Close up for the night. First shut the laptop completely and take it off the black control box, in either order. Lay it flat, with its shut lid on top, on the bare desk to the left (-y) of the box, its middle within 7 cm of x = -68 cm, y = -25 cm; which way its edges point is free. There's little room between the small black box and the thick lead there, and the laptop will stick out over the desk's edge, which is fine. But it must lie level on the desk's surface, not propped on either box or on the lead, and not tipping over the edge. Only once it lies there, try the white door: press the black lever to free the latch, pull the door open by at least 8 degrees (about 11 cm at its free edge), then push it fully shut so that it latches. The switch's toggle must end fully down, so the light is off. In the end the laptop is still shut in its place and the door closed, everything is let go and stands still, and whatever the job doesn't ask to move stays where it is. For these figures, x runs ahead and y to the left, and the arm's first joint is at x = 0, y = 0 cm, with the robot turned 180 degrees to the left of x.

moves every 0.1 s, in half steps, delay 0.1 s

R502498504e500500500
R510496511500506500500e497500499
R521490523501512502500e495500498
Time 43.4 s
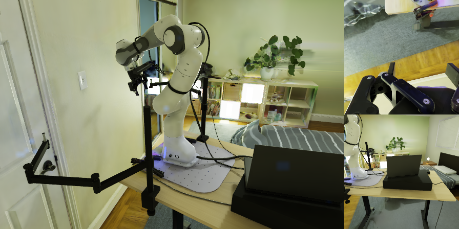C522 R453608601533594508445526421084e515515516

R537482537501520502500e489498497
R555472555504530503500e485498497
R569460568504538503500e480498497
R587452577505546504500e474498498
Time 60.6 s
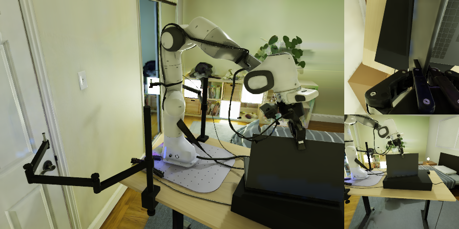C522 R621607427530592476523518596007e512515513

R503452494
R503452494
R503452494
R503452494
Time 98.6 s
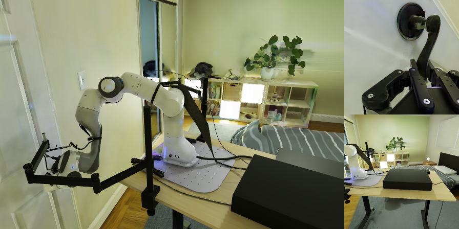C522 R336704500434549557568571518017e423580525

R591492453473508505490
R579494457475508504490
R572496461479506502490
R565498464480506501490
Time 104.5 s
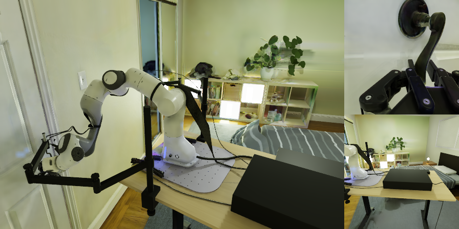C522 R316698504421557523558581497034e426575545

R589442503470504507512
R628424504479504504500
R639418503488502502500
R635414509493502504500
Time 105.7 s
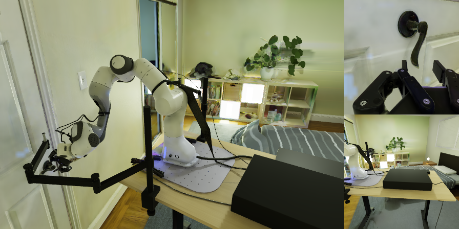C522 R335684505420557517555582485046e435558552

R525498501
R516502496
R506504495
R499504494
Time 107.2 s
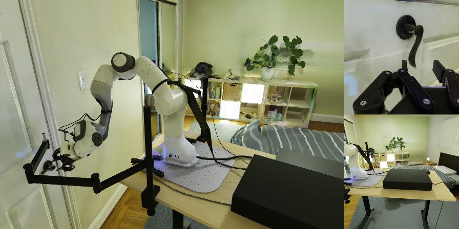C522 R339684505420558517556582484046e436555552

R496502500
R496500500
hold
hold
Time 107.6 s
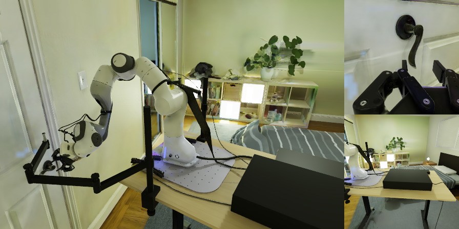C522 R338684505420558517556582484046e436556552

hold
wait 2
R506482520502502504500
R509466540503504505500
R518436574506510508500
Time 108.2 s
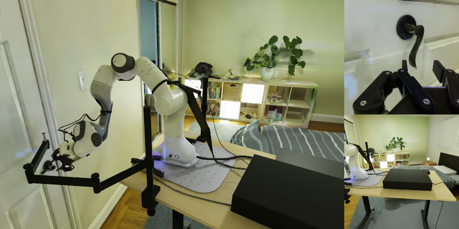C522 R337683506420557517555582484046e437555553

R527408601508512512500
R537386620510514515500
R545372627511516517500
R543398592509514513500
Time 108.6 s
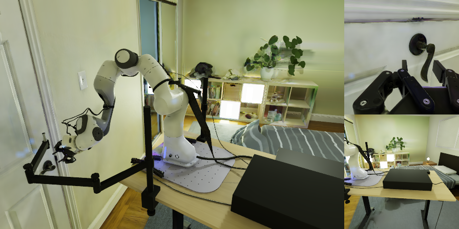C522 R338673521419553524551585483046e443548556

R547396591509514513500
R548394592507516514500
R550384609508518516500
R553376624508520516500
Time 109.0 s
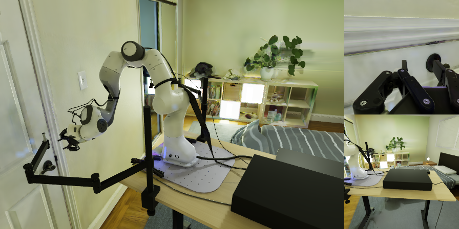C522 R340660534417547531544588484046e452538555

R548404592506516511500
R550402589506516511500
R549400592504516512500
R551388604505518513500
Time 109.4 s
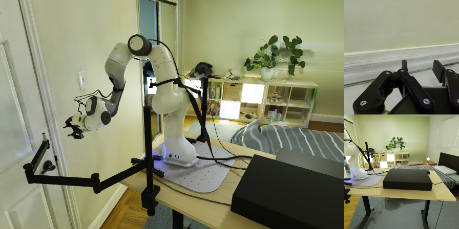C522 R343648550417540539537592486046e462529552

R554380618505520513500
R556374622506520515500
R555372620506520515500
R556372617506520515500
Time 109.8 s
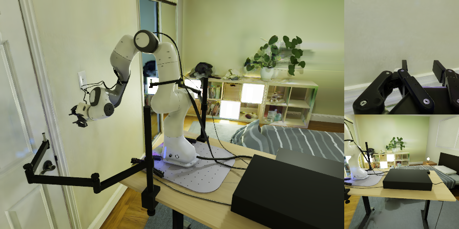C522 R347632568419533549530594486046e472522545

R553374617506520515500
R553374617506518517500
R551376616506518517500
R550376614505518518500
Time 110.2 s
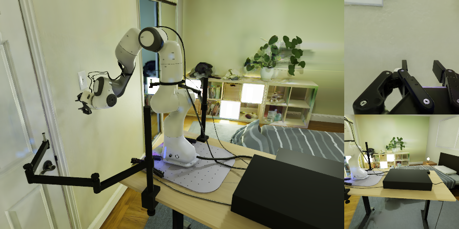C522 R352616587422525558523597489046e480517537

R545376614504518516500
R542376611504516516500
R536376610504514516500
R531392594501512515500
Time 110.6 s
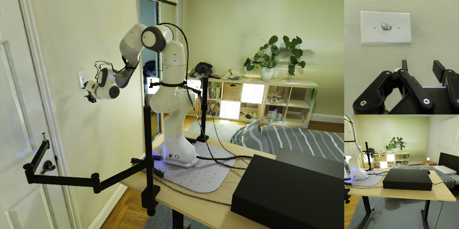C522 R357601605427517566515598492046e485515532

R527406578500510513500
R517436545498506510500
R509460518496502509500
R507476501495500507500
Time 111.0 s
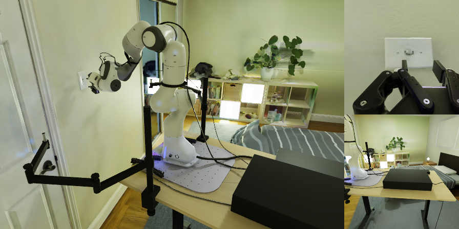C522 R359591615430512570511599494046e487515531

R506482495494498505500
R506482495496498505500
R506482495496498505500
R506482495
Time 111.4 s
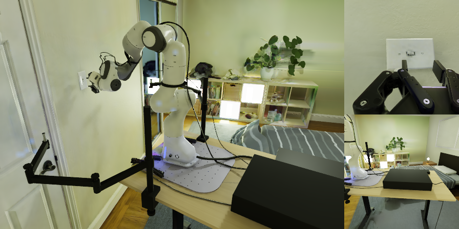C522 R359591615429512570510599492046e487515530

R505484497
R503490496
R501496497
hold
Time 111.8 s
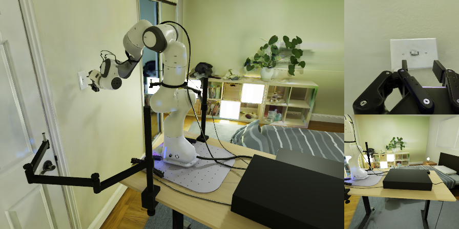C522 R360588615429512569508599491046e488514529

R499506498
R499506498
R499506498
R499506498
R500506500
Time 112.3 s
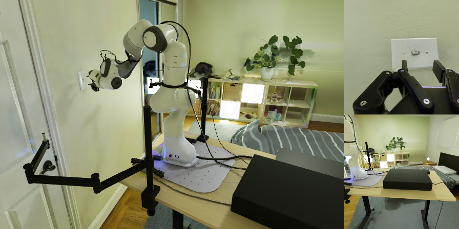C522 R360588615429512569508599491046e488514528

R500506500
R500506500
R498504501
hold
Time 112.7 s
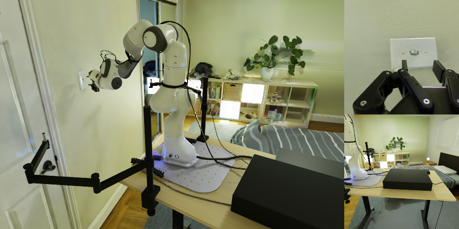C522 R360589614429512569509599491046e488514529

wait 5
R499496503
R499496503
R484500517
R469502532
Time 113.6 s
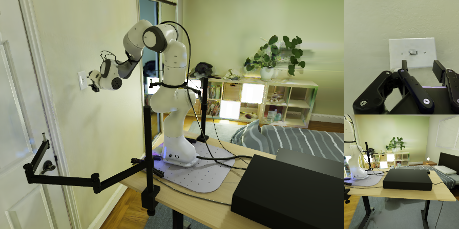C522 R360589615429512569509599491046e488515530

R453508549
R442512562
R437516566
R437518566
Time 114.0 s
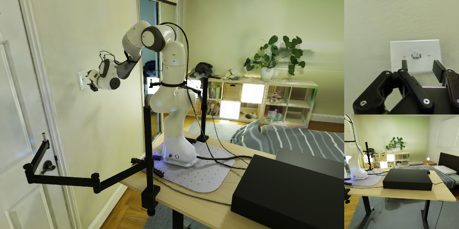C522 R355589621429511569507599492046e485516536

R448514552
R458510540
R467504528
R473498521
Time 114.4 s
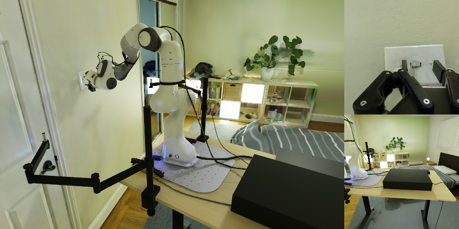C522 R349592627429512569508599491046e481518545

R481496515
R487494509
R492502506
R493508504
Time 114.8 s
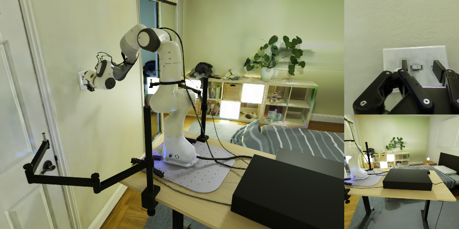C522 R347592628429512569508599491046e479519548

R495512503
R495516503
R495516503
R496518500
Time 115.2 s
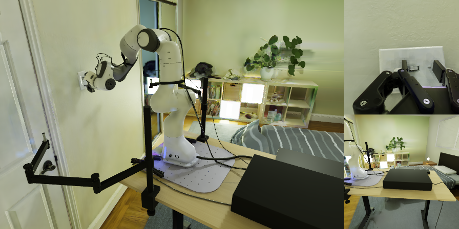C522 R347595629429512569508599491046e479520549

R497518499
R497524499
R499530498
R498536496
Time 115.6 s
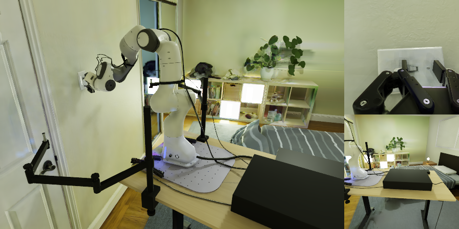C522 R347595629429511570508599493046e479520550

R498542496
R498548496
R498548496494500497500
R500544496494500497500
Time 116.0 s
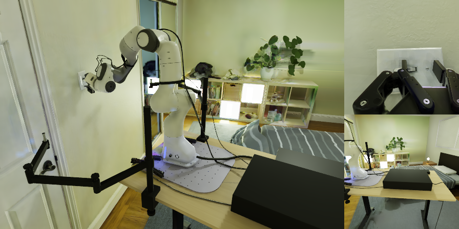C522 R347596629429510570507600493046e478520550

R512534480
R527524466
R548504448496498497538
R566488432496498497538
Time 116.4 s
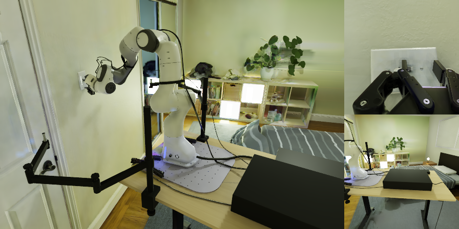C522 R348598628429510570507599493048e479520549

R569480428496498497536
R580452425499500498526
R588432423499502498517
R588432426497502499508
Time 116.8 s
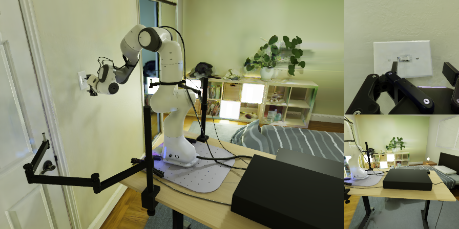C522 R354596620428511568509599492084e483517540

R584434432
R568454449
R551474469497506499500
R538490483497506499500
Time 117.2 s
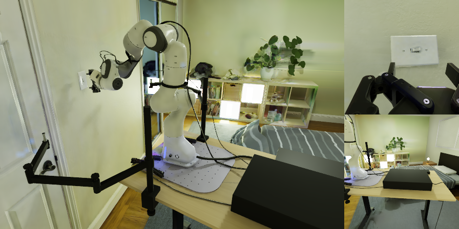C522 R361587612427511568508599494084e489514527

R529502492495506498500
R521504493495506498500
R520504494495504498500
R517498494
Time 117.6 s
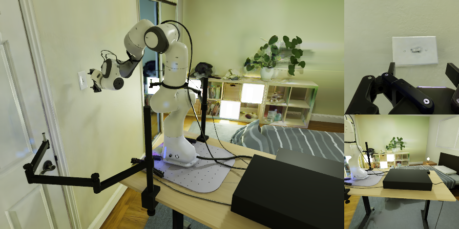C522 R363588612428512569508599492084e491514524

R513496495
R511494499
R505496502
R502500504
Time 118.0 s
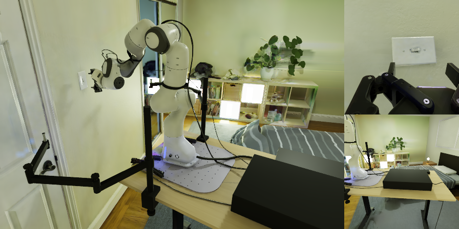C522 R365587611429512569509599492084e492514522

R500502504
R498504505
R497504504
R496504502
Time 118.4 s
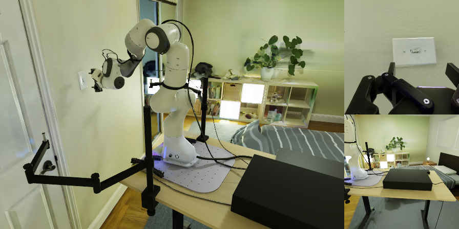C522 R365587611429512569509599492084e492514522

R496504500
R496504500
R496504500
R496504500
R496504500
R496502500
R496502500
R496500500
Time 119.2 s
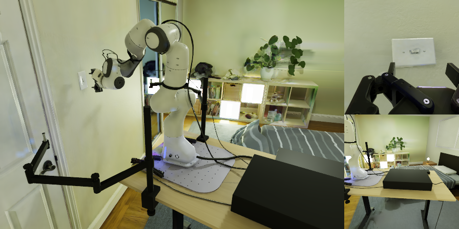C522 R365588611429513569509599491084e492514522

R496498500
R496498500
R496496502
R496496502
R496496502
R496498502
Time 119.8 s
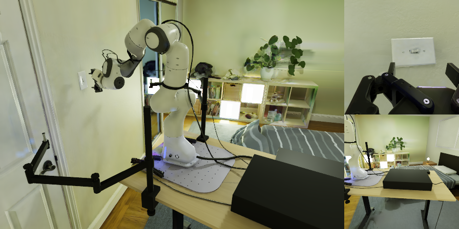C522 R365588611429513569509599491084e492514522

done
